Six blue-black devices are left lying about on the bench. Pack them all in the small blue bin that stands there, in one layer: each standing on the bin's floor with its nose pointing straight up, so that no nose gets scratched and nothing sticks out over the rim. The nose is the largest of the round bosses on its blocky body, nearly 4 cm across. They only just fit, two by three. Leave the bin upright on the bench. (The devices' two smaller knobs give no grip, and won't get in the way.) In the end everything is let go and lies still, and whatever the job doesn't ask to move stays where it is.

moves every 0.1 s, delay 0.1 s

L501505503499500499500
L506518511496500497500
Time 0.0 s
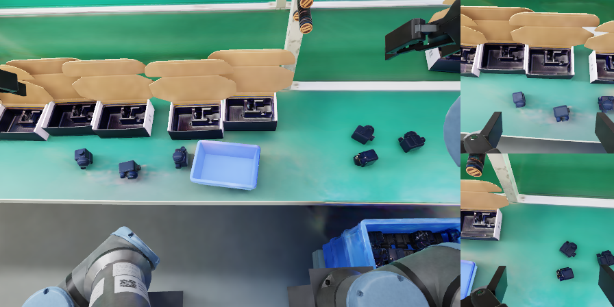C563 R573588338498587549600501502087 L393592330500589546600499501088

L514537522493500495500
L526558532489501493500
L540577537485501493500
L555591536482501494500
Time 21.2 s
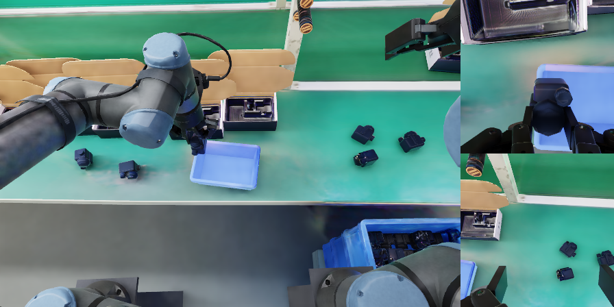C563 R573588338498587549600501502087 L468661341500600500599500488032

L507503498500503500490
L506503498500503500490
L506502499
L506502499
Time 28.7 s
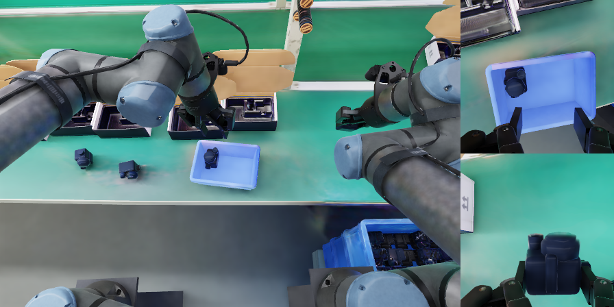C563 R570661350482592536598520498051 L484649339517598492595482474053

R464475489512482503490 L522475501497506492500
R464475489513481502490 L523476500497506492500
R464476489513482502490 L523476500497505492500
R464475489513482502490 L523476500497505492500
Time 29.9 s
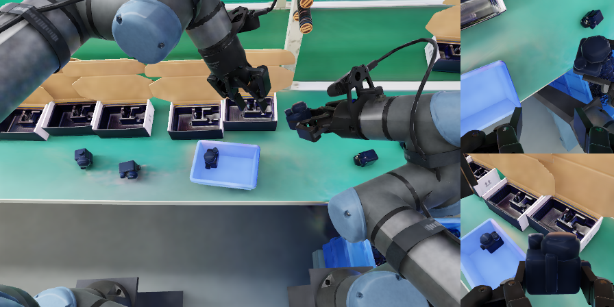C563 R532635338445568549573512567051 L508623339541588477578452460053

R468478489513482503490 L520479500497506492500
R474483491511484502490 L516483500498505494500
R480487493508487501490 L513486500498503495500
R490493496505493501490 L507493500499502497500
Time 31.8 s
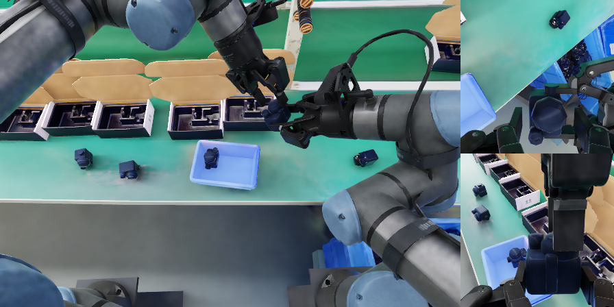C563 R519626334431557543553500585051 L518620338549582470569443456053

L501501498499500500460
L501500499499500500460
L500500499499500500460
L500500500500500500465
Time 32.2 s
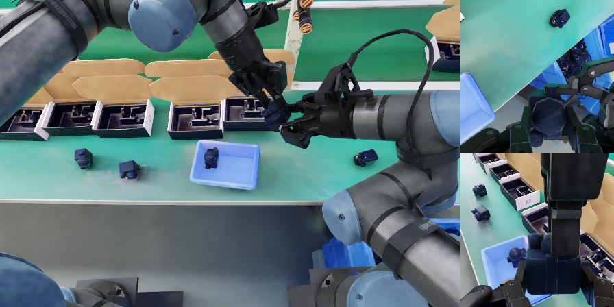C563 R519626334431558543553501585051 L518620337549582469569442457033

L500501500500500500469
L500501500500500500469
R500500500500500500536 L499500500500500500469
R501499500501500500536
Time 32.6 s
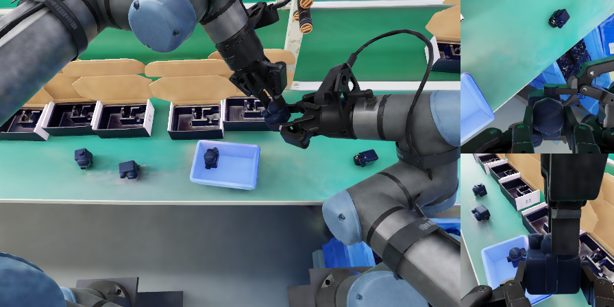C563 R519626334431558543553501585051 L518620337549582469569442457031

R502498499501500500536 L498499500
R504497498500500500528 L498497501
R509494494499500500516 L495492503
R513490491 L493488504
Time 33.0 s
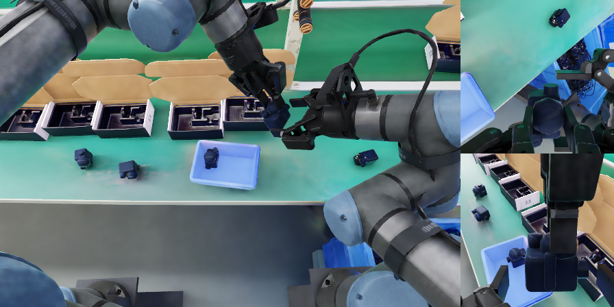C563 R520625333431557543553500585085 L518620338549582469569442457031

R515488491 L492487505
R513490492 L494488504
R508495496 L496492503
R503498498 L498496501
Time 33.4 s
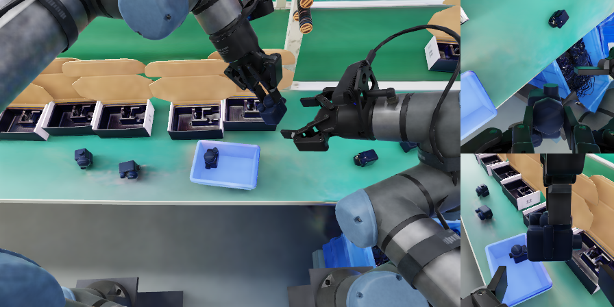C563 R525622330430557543553500585086 L516616339549582469569442457031

L499498501
hold
hold
hold
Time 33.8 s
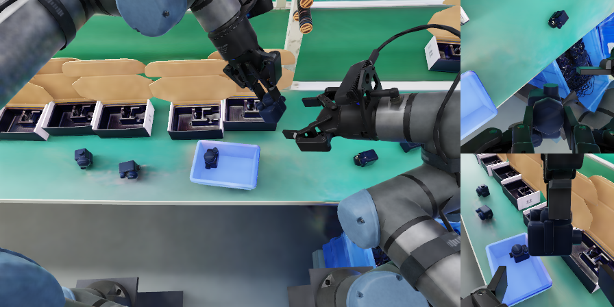C563 R525621330430557543553500585086 L515616339549582469569442457031

hold
L496506499501499503490
L485524497502497508490
L469549493503493515490
L453569489505489521490
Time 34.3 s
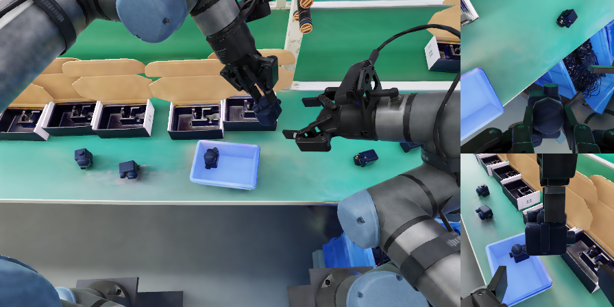C563 R525621330430557543553500585086 L512621339544585472573447457031

L441579486507485526490
L434579483510483527490
L433573481511482526490
L437561480511483523490
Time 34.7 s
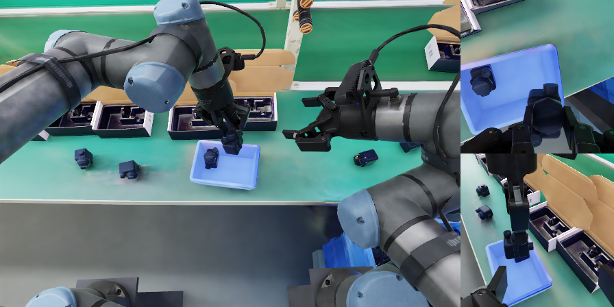C563 R525621330430557543553500585086 L491648334520597487592477469031

L448545483510485518490
L466527487507490511490
L485512494503496505490
L497503498
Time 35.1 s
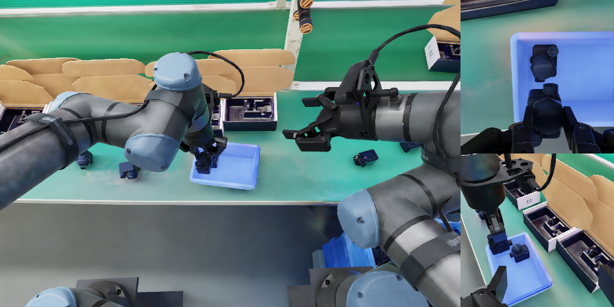C563 R525621330430557543553500585086 L473663329501600500599499484031

hold
hold
hold
R506504507499503498500
R522514524496508494500
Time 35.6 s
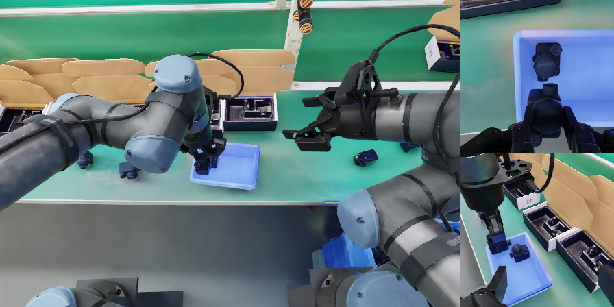C563 R525621330431558543553500585086 L473663329500600500599500484031

R549530547490516488500
R580547563484523482500
R609562566479528478500
R633574555474530477500
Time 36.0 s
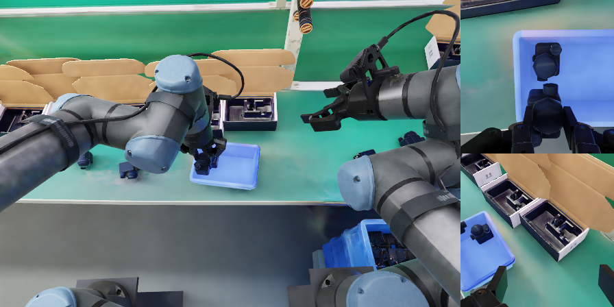C563 R545633347451574547570502571086 L473663329500600499599500484031

R592550530482520485500
R599553515480519486500
R611558500477518486500
R600552499480516488500
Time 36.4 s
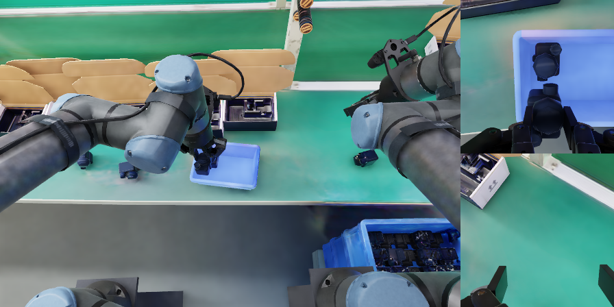C563 R584654358481592534587501548086 L473663329500600499599500484031

R590547485481513491500
R585545476481512492500
R599552468477514492500
R560532474485508496500
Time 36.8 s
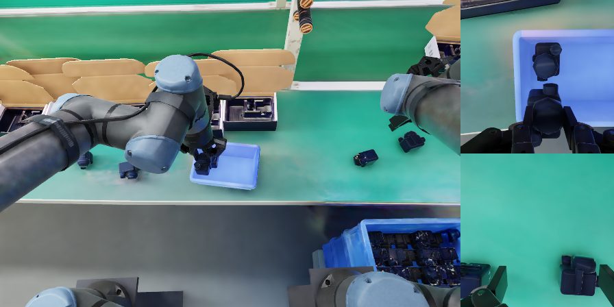C563 R620673352497600509595500531086 L473663329500600499599500484031

R527514487493504498500
R507503496
hold
hold
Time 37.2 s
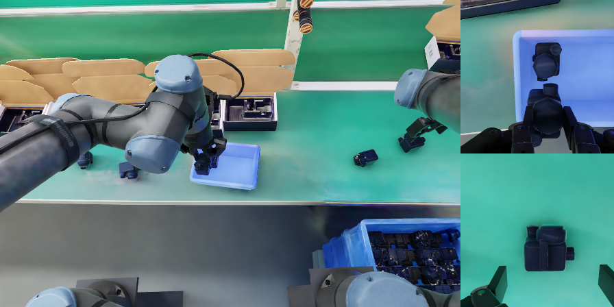C563 R631679347500600500597500526086 L473663329500600499599500484031

hold
R498505499500500500486 L500505500
R497509499500500500486 L500510500
R497512500500500500487 L500513500
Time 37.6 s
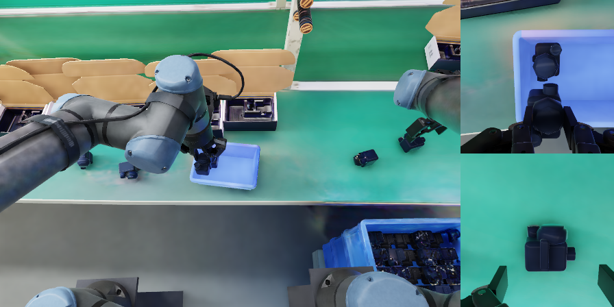C563 R630680347500600500597500526079 L473664329500600499599500484031

R498513499 L500513499
R499513500 L500513499
R499514499 L500514499
R500514500 L500514500
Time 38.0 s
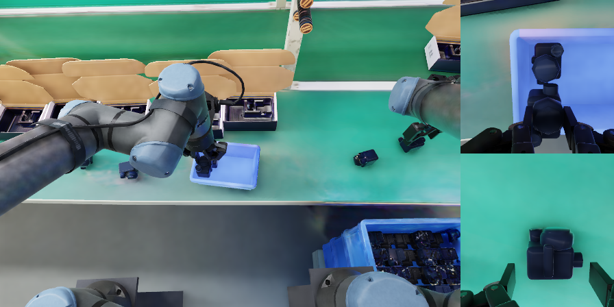C563 R630684347500600500597500526072 L473669329500600500599500484031

R500514499 L500514500
R500511500 L500513500
R500510500 L500513500
R500507500 L500513500
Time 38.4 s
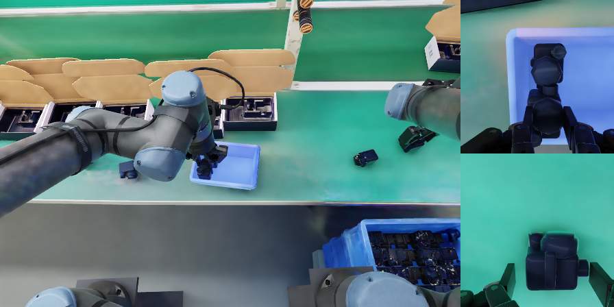C563 R630688347500600500597500526072 L473673329500600500599500484031

R500505500 L500514500
R500500499500499501460 L500514500
R500498499500499501460 L500514500
R500497499500500500460 L500511500
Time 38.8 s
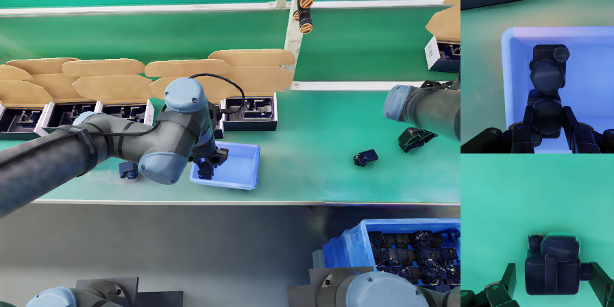C563 R630690347500600499597500526063 L473678329500600500599500484031

R500495501500500500460 L500509500
R500494501500500500460 L500506500
R500493501500500500460 L500505500
R501489501501500500460 L500502500
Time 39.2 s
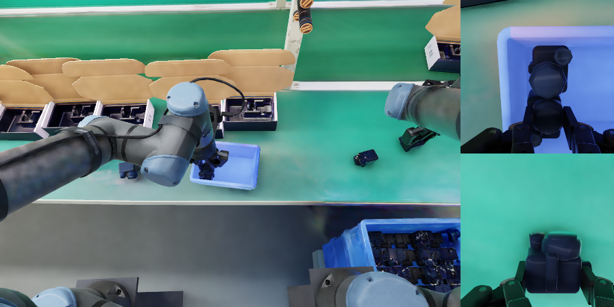C563 R629688347500600499596501526051 L473681329500600500599500484031

R501486501
R500484501 L499500499500500500514
R500485500 L499500499500500500508
R499487500503495503490 L500494499500500500508
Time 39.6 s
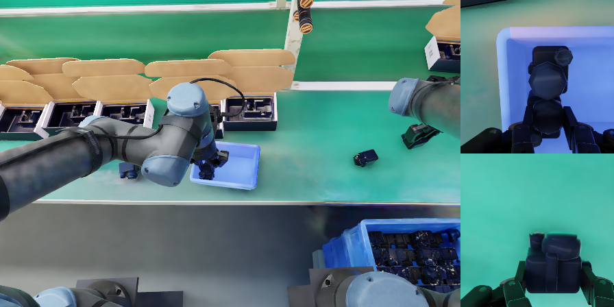C563 R630684347500600500596500526051 L473681329500600499599500484034

R499489501507490506490 L500489500
R493483500509486508490 L500473500500500497500
R486476498509486508490 L500462500500500495500
R469467495509486508490 L509448502499501491500
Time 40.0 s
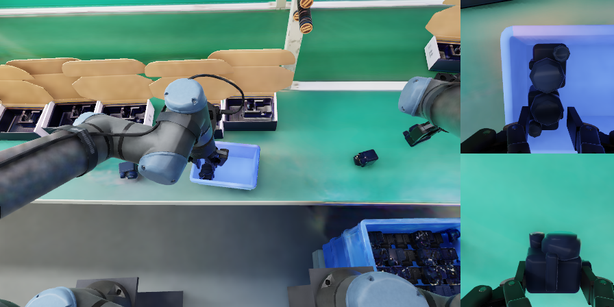C563 R628679347492599507592505538051 L473676329501600499599499484039

R458465493509486509490 L517445503498502488500
R447463491509486509490 L529446505497503486513
R446463491509485509490 L535452505497502486513
R444463490509485508490 L541458507497502487512
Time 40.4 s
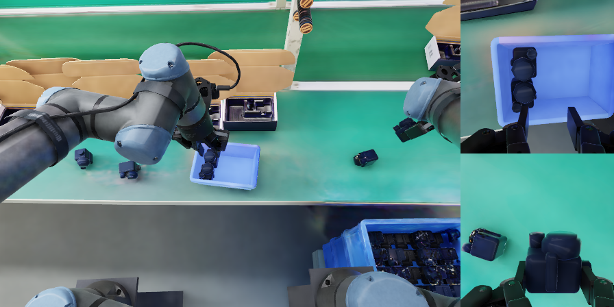C563 R613666344480597515583509554051 L480657330516599496597484482046

R445463490509485508490 L543461506497502487500
R444463490509486509490 L545463506497503487500
R444463490509486509490 L545464505497503486500
R444463490508486509490 L545464506497502486500
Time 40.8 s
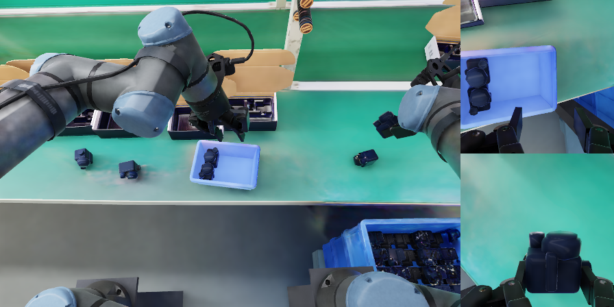C563 R593653341466592521571510570051 L496643332531595492592468480053

R444463490508486508490 L544464506497502486500
R444463490509486509490 L544464506497502487500
R444464489509486509490 L544464506497503487500
R444463489509485509490 L545464506497503487500
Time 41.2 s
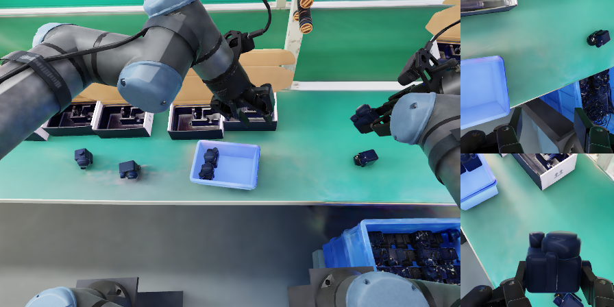C563 R572640338453585524557509582051 L512629334547587487585451479053

R445463489509485508490 L545463506497502487500
R447465490509485508490 L542465505497502486500
R449468490509486509490 L540467505497502486500
R459474493507488508490 L532475504497502488500
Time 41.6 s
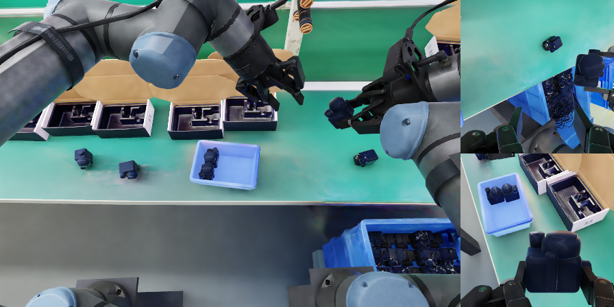C563 R553627334440577523540504592051 L527616336560578482575437479053

R468479494506490506490 L526479503497502491500
R484489497504495503490 L513489502498501495500
R493494498502498501490 L506495501
hold
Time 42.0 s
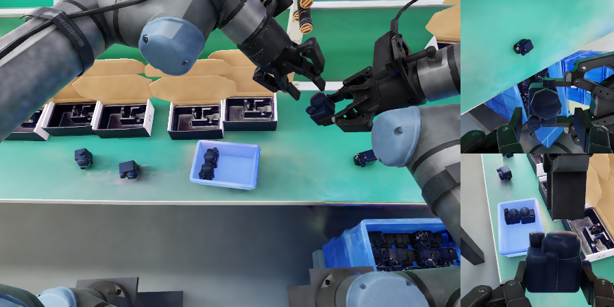C563 R543621332433571521530500595051 L535610337568571479568429479053

hold
hold
hold
L503504499
L506508498
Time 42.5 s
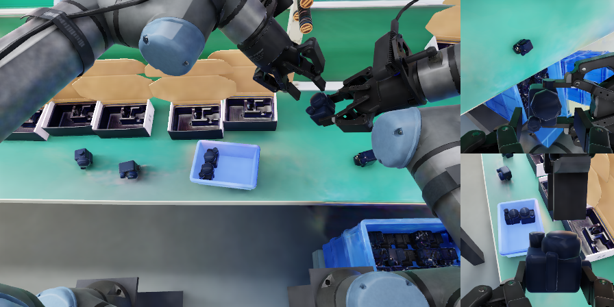C563 R543621332433571521530500595051 L535610337568571479567429479053

L509511496
L510510496
L506506498
L505505499
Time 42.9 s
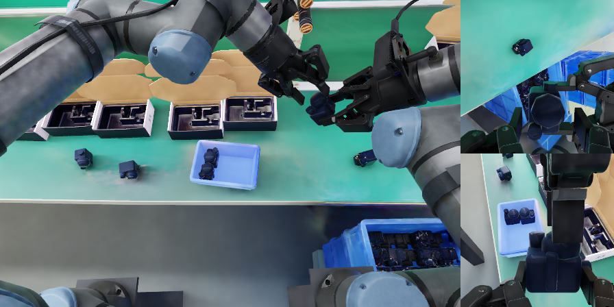C563 R543620332433571521530500595051 L538613336568570479567429479053

L504505499
L504505499
L502503499
L500501499500500500460
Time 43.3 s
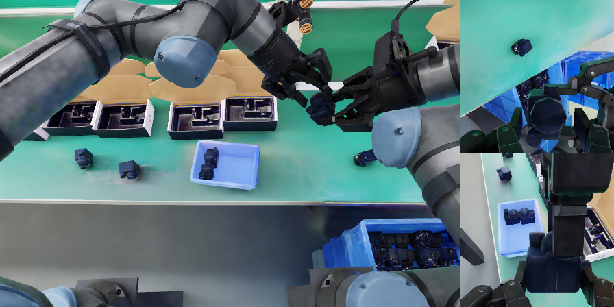C563 R543620332433571521530500595051 L540614336568570479567429479053

L500500499500500500460
L500500500500500500460
L500499500500500500466
L499500500500500500469
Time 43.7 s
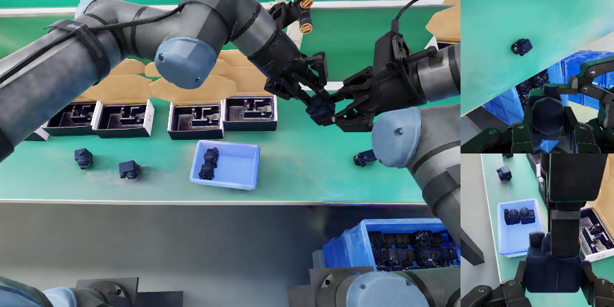C563 R543620332433571521530500595051 L540615336568570479567429479032

L499500500500500500469
R500500500500500500536 L499500500500500500469
R500500500500500500536 L499499500
R502498500500500500536 L498498501
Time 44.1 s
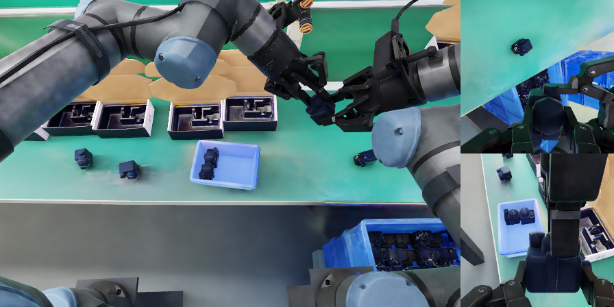C563 R542620332433571521530500595055 L540615336568570479567429479032

R503497499500500500528 L498497501
R509491497500500500515 L494492503
R513486496 L491488503
R515483496 L490486504
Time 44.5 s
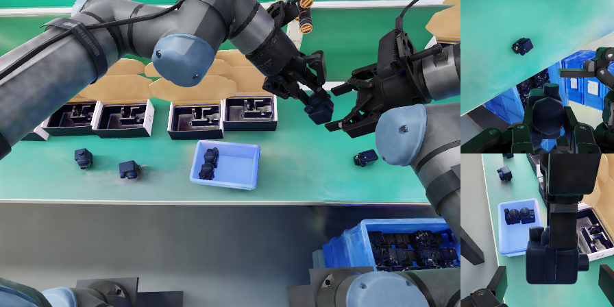C563 R544618332433571521530500595087 L538614336568570478567429480032

R512486496 L492488503
R507492498 L496493502
R503497499 L498496501
hold
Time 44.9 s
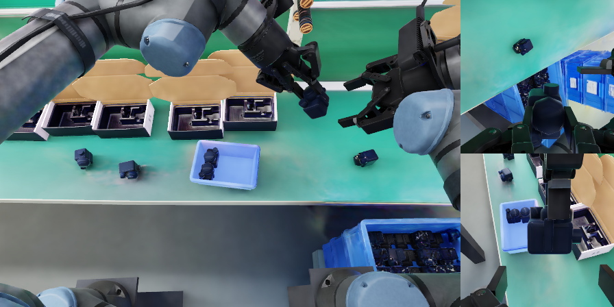C563 R548614331433571521530500595087 L536610337568570479567429480032

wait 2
L498505501500500502490
L490521502501499507490
L477543503502498514490
L464563503503497520490
L453575504504496525490
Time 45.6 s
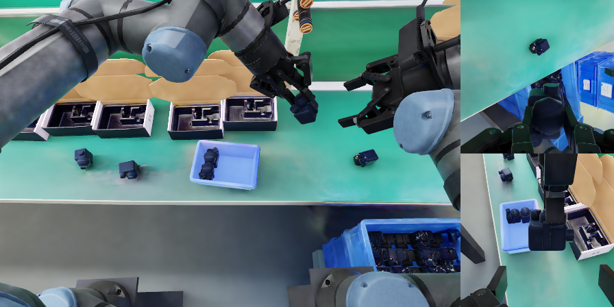C563 R548614331433571521530500595087 L530619338560578481575437479032

L443579504506495528490
L437578503506495530490
L434569502507495530490
L436558502507495528490
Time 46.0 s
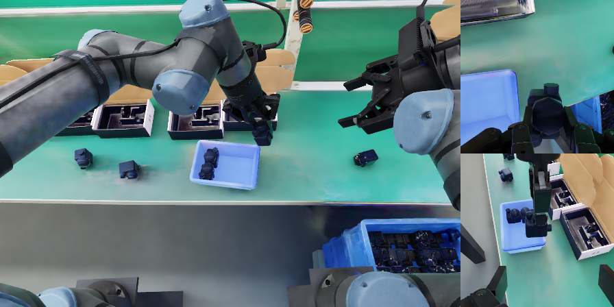C563 R548614331433571521530500595087 L510647340530595490593468481032

L442546501507496524490
L454533500505497518490
L471520499503498512490
L487509499501499505490
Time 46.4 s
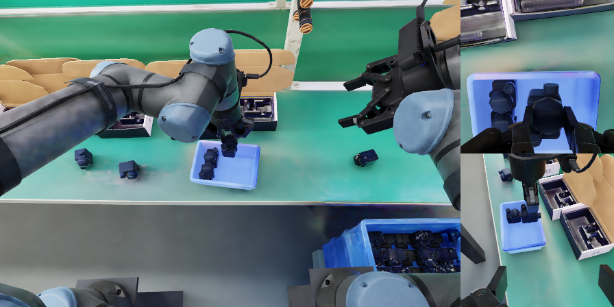C563 R548614331433571521530500595087 L490662340503600499599497484032

L497503500
hold
hold
hold
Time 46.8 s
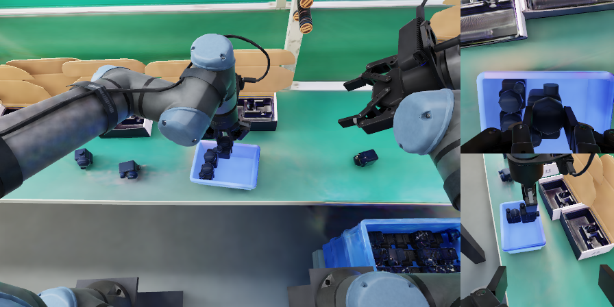C563 R548614331433571521530500595087 L488663340500600500599499484032

hold
R503506502500499498500
R511523507501498493500
R524546514502495486500
R537567518502492479500
R548582518502488473500
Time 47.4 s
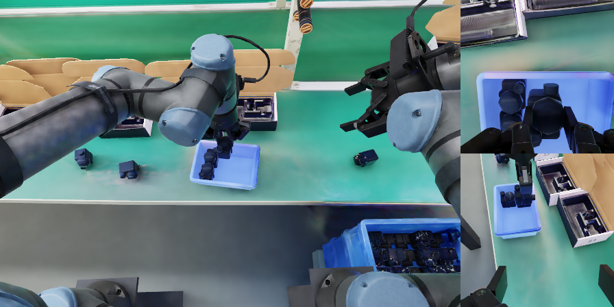C563 R554624334440578519526496596087 L488663340500600500599500484032

R556589514501485469500
R561588509499483468500
R563582504497481469500
R560572499495481472500
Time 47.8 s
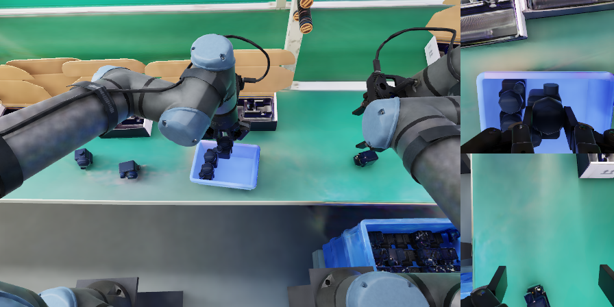C563 R574656338470595511505490599087 L488663340500600500599500484032

R553558496495482476500
R542542495495486481500
R527525496497490488500
R512511498498495495500
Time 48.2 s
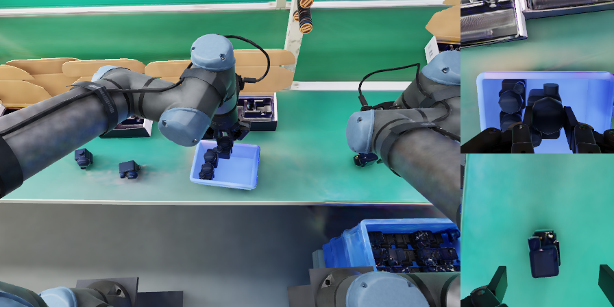C563 R592676336497600501483499598087 L488663340500600500599500484032

R503502500
hold
hold
hold
